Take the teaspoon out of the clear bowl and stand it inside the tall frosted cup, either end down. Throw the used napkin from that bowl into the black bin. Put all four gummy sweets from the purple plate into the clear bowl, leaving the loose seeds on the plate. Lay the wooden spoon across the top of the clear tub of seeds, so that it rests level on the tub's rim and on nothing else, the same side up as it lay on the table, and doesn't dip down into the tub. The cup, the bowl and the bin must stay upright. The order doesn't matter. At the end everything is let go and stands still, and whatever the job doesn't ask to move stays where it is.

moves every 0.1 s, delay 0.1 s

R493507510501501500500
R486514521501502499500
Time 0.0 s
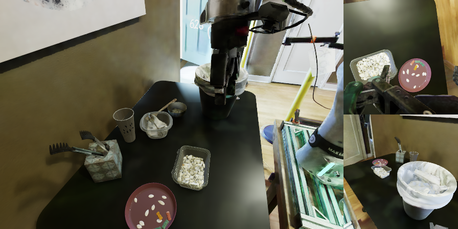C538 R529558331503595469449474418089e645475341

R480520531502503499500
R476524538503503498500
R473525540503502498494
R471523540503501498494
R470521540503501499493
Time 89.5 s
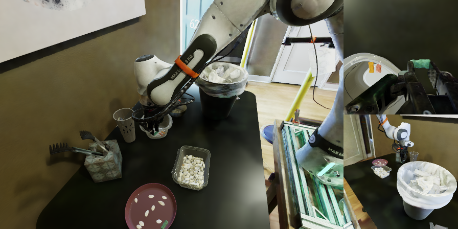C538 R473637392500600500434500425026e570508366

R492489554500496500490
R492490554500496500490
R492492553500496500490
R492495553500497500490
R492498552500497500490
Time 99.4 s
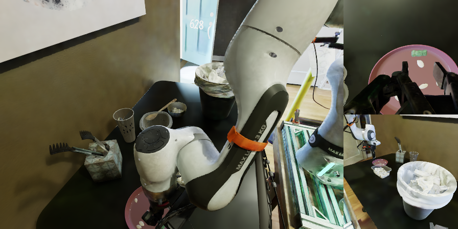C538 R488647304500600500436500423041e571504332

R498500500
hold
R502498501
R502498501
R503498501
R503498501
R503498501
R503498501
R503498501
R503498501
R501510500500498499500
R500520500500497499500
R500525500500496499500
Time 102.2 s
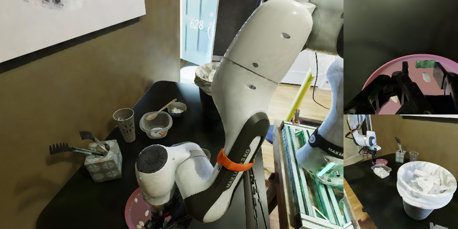C538 R488661304502600501437502423041e565513331

R493507498
R496506498
R498503499
hold
hold
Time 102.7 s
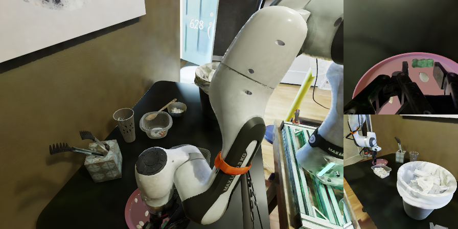C538 R486663304500600501438501421041e564515330

R500498499
R501498500
R502498500
R502499500
R502499500
R502499500
R502499500
R502499500
R502499500500500500460
R502499500500500500460
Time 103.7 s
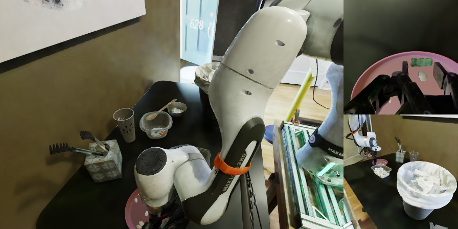C538 R485663304500600501438500421040e564515330

R502499500500500500463
R502499500500500500472
R502499500500500499476
R502499501500500500476
R502499501500500500476
R502499501
R502499501
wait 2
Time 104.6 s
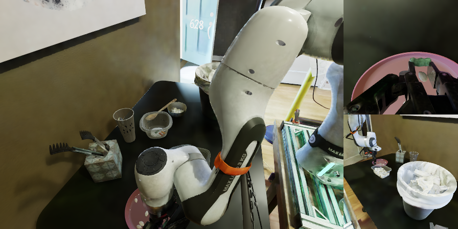C538 R486663304500600501438501422024e564515330

hold
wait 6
R503491500
R506481501
R506466508
R505453515
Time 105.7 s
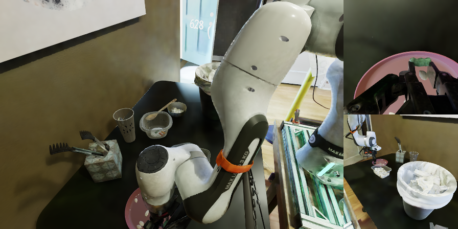C538 R486660304499600501438500421024e565513331

R504456527
R503463538
R503474545
R502483548500500497490
R501488547500500497490
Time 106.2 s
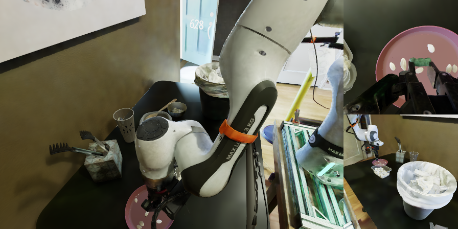C538 R485647315498600501438499421024e571504336

R500489545499500497490
R499489543
R498489543
R498489543
R497489543500501498490
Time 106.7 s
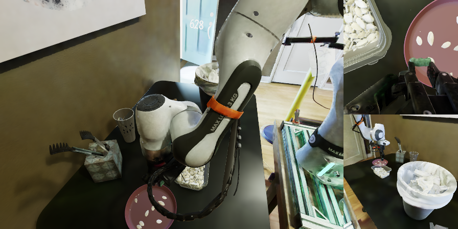C538 R483643331498600501438499422024e572501342

R497490544
R496490544
R496491543
R494491544
R492492544
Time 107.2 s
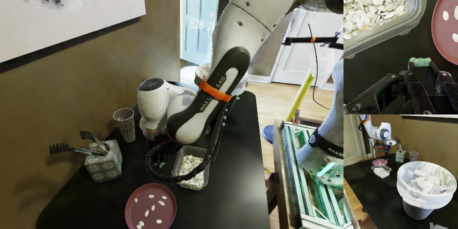C538 R482640350498600501437500422024e573500349

R491492544
R490493544499501498490
R489493545
R489494545
R488496545
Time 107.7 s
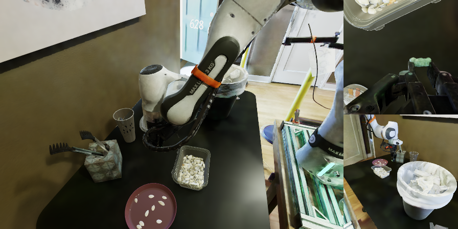C538 R480636367498600501437500423024e574500355

R487498545
R487500546
R486503546
R485504547
R485505547
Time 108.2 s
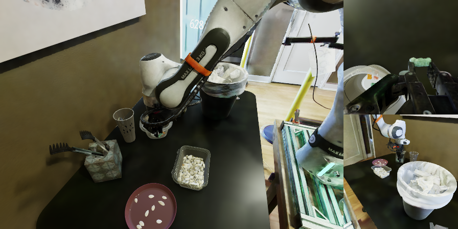C538 R478633385498600501437500423024e574501361

R484505547
R484506548
R484507548
R484509548
R484510548
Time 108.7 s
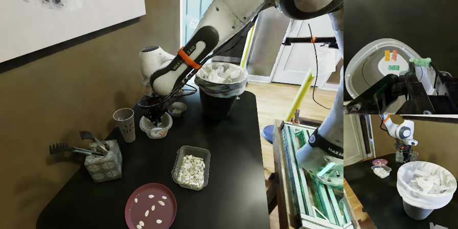C538 R476632402498600502437500423024e573505368

R484513548
R484516548
R485529537
R487541526
R488548515
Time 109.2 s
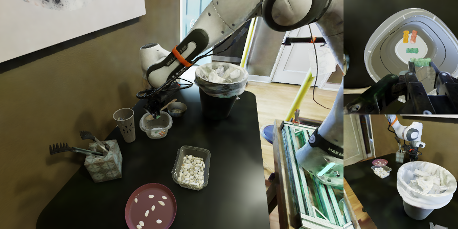C538 R473635418499600501437500423024e570512374

R488549508
R487541506
R487534506
R488528506
R489523505
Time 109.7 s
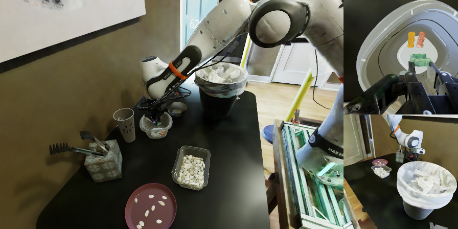C538 R473649419501600501437501422024e565521377

R490521505
R491519504
R492518504
R493518504
R493518504
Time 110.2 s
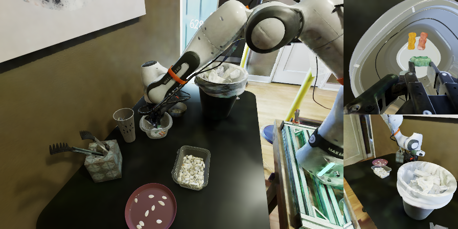C538 R473653419501600501437501422024e564525377

R493517504
R492514504
R492512504
R492510504500501500514
R492509504500501500514
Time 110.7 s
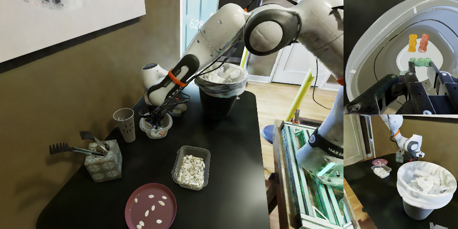C538 R473656419501600501437501422024e564526377

R492508504500501500514
R493509504500501500506
R494508503
R496506502
R498503502
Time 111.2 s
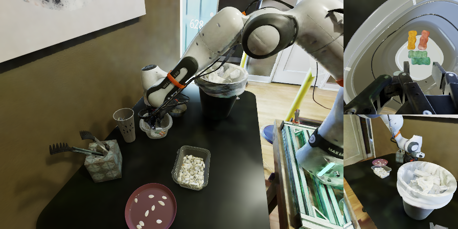C538 R472657420500600501437501422038e563528378

hold
R501497500
R502497500
R502497500
R503498500
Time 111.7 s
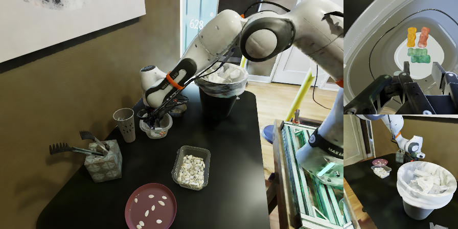C538 R470658420500600501437501423038e562530378

R503498499
R502498499
R502498498
R502498498
R502498498
R502498498
R502498498
R502499498
R502499498
R502500499
R502500499
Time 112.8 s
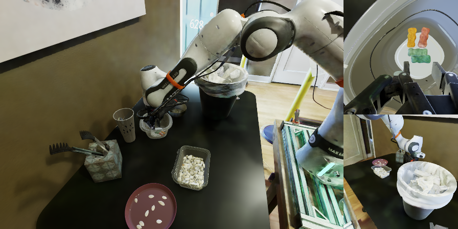C538 R471658420500600501436501423038e562530378

hold
hold
hold
hold
hold
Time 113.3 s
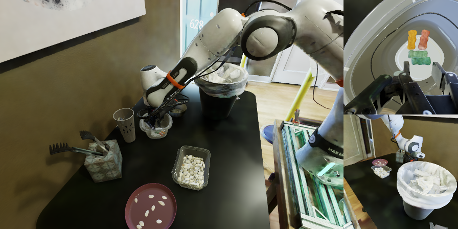C538 R471658420501600500436501423038e563528378

R502490500
R504480498
R506457498
R506437497
R507439502500492499500
R507449508500484498500
R507468516500476497493
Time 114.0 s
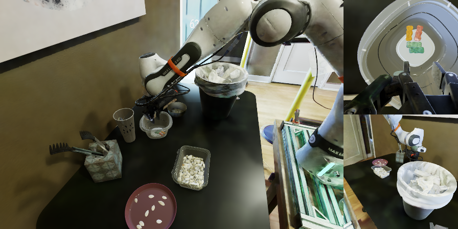C538 R471642420500600501438500422038e566520377

R506484524500472496493
R503494531501470496495
R498498535501469497500
R494499537502469497500
R491502538502469498500
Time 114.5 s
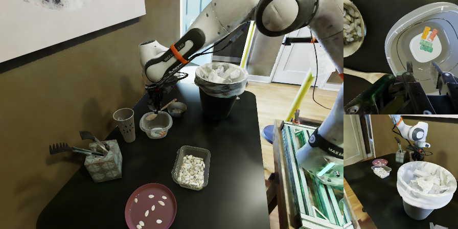C538 R475633427503600501466502406030e570516379

R489504538502469498500
R489506538502469498500
R489507539503469498500
R489508540503469498500
R489509540503469498500
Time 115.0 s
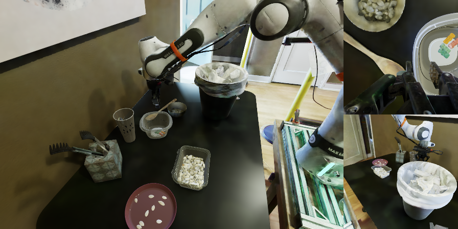C538 R474632438504600504501504400030e570521384

R489510540503469498500
R489511540503469498500
R489512540503469499500
R489514539503470499500
R490515539503470499500
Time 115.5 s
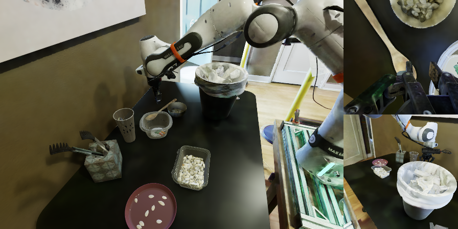C538 R473632449504600508533506406030e569526388

R490518538504469499500
R490520537504469500500
R490524534504469500500
R489526530504471501500
R489523524503478502500
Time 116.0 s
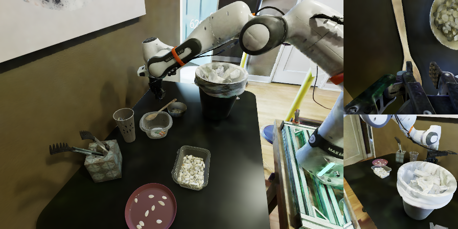C538 R473637460502599512567507426030e570534393

R489524518503485502500
R489522514503490502500
R489520511503493502500
R490519510502494502500
R490518510502495502500
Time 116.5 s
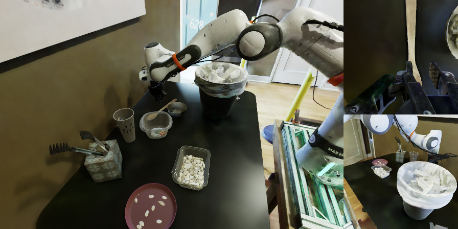C538 R473643463500599512576508436030e570540395

R491517511503495502500
R491517511503496502500
R492516511503496502500
R492514511503496502500
R492511511503496502500
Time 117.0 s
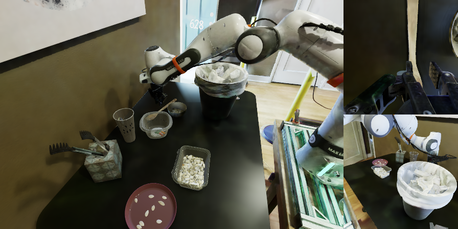C538 R472647463500599512577508437030e569542395

R492509511503496501500
R492507511502496501500
R493507510502497501500
R494506508502497501500
R494503506
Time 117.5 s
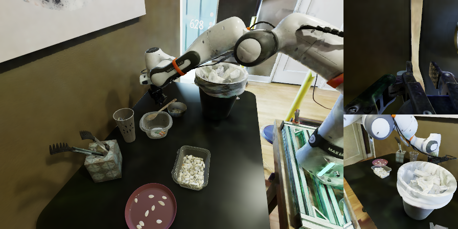C538 R472649464499599513578509438030e569545395

R494498505
R495495503
R497495501
R499497500
R501499498
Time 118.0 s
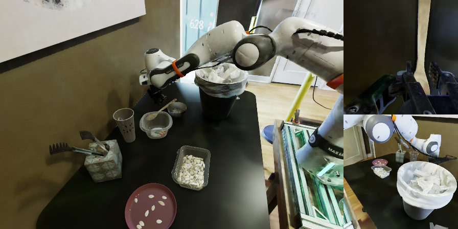C538 R470649466498599514579511440030e569548396

R502500498
R502500498
R502500498
R502500499
R502500499
R502500499
R502500499
R502500499
R502511498
R501519498
R501520499
R499522500
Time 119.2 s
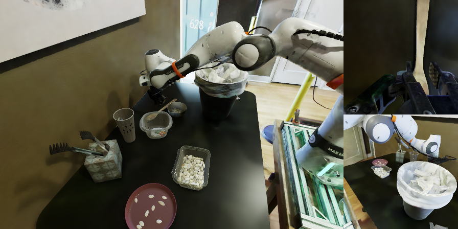C538 R471651465498599514579510440030e568549395

R497520502
R495516504
R494514505
R493511506502501502500
R493510506502501502500
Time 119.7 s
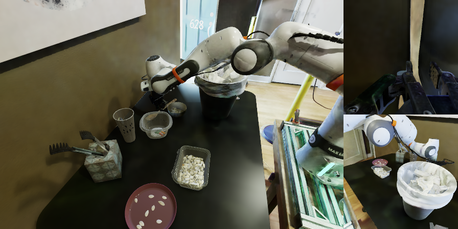C538 R472658463500599513580508440030e568552395

R493508506502501502500
R494508506502500502500
R494509506502500503500
R495510505502500502500
R495508505
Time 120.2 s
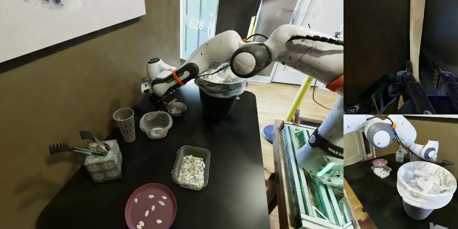C538 R472661463500599513580508440030e568554395

R495505505
R495504506
R495504506
R495504505
R495504505
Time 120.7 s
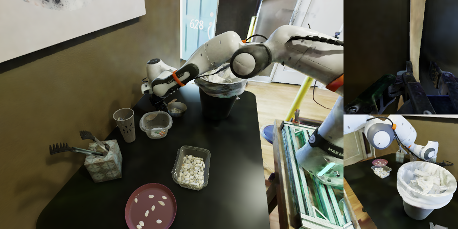C538 R472662463499599513580508440030e568555395

R495504504
R496503503
R497501502
R498499502
hold
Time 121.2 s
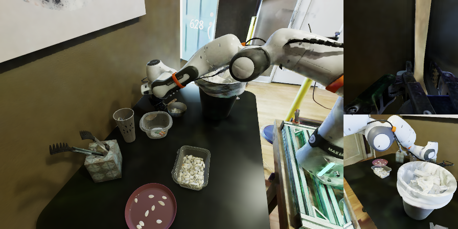C538 R471663464498599514580510440031e568558395

hold
hold
hold
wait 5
R501500499500500500470
R501500499500500500470
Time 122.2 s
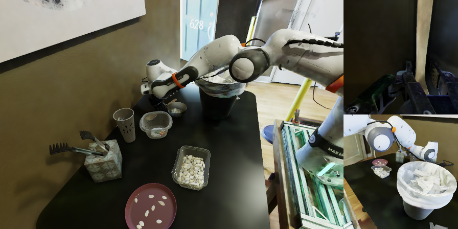C538 R471663465498599515579511440029e568558395

R501500499500500500473
R501500499500500500481
R501500499500500500482
R501500499500500500482
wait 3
R501500498
R501500498
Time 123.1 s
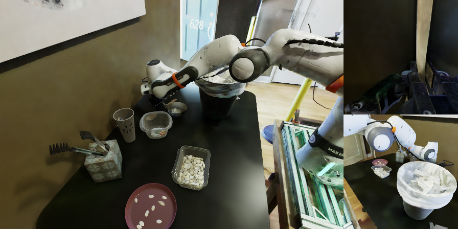C538 R471663465498599515580511440018e568558395

R502500498
R502500498
R502500498
R501500499
hold
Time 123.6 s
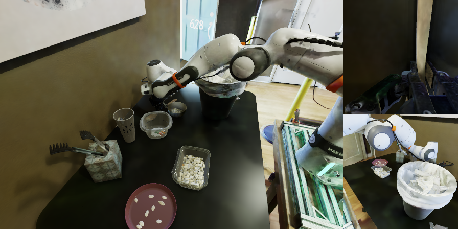C538 R471663465498599515580511441018e568557395

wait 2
R502491499
R503482498
R503463498
R501444500
R501430501
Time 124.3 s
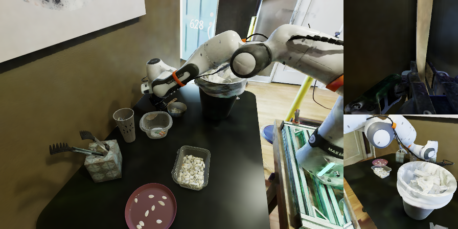C538 R471659464498599515580510441018e568552395

R502425499
R507429487
R510435475
R514451462497501500490
R517463455497501500490
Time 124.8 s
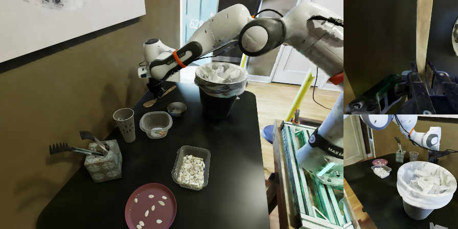C538 R471637464497599517580512441018e570536394

R518473450
R517479450498500500490
R517482449499497500490
R515483450500495501490
R514484451500493501490
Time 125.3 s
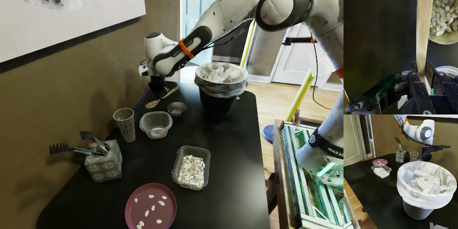C538 R477628447499599513581508442018e575516388

R514484452500492501490
R513485453501491501490
R512485454501491501490
R512486455502490501490
R511486456502490501490
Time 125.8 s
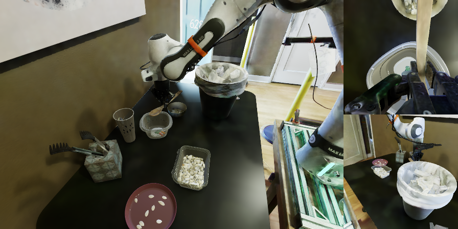C538 R484626428500599511586506449018e581504382

R510487457502489501490
R509487457503489501490
R508488458503489501490
R507489458503489502490
R506489458502490502490
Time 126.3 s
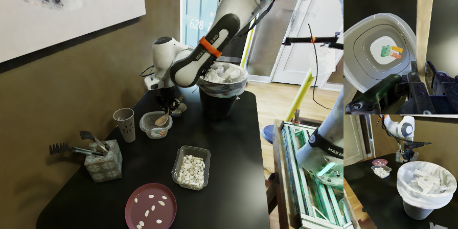C538 R490626412500599510590504457018e585497376

R505489458502490502490
R504489459502490502490
R503489459503489502490
R503490459503490502490
R503491458503491503490
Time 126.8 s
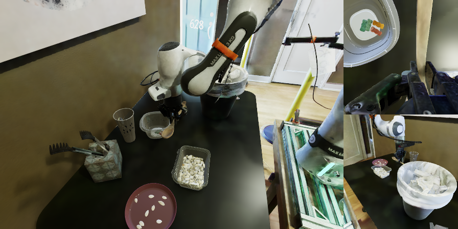C538 R496626393501600510595502469018e589491369

R502491458502493503490
R501491458502495503490
R501492458502497504490
R500492458503498504490
R499493458503499504490
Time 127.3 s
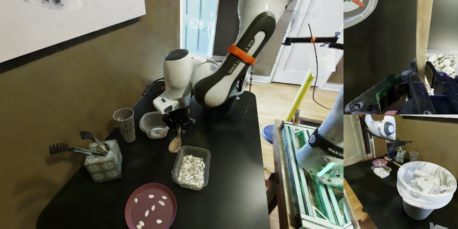C538 R503628376501600510597501475018e592487363

R499493457502499504490
R498494457502499504490
R498494457502499504490
R497495457502499504490
R497496457502498505490
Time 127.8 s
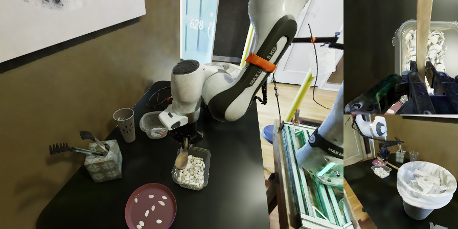C538 R509630359502599510597501475018e593485358

R496498457502498505490
R495499458502499505490
R491496469501499504490
R489498473501499504490
R487499476501499505490
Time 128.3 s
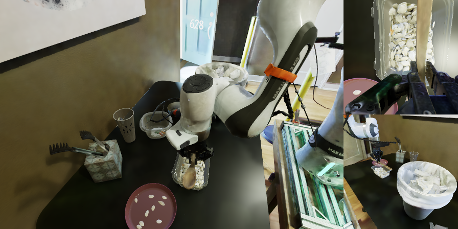C538 R514633344502599511597501475019e593484353

R487500477501499505490
R486501479500499505490
R483503484500498504490
R481505490500498504490
R479507493500499504490
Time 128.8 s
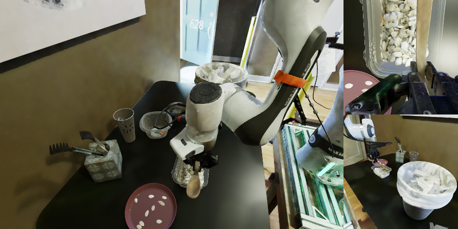C538 R517635338501599512597502475019e592485351

R478508494500499504490
R478508494500499504490
R477508493499499504490
R477507493499499504490
R476504494500498504490
